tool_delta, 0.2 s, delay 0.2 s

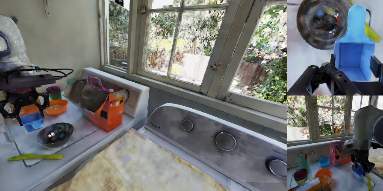R -397 315 374, 11 99 -8, -58 0 -81, 60. Camera 430, 5 40 92, 99 -12 0

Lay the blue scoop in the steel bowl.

R545468493501506498460
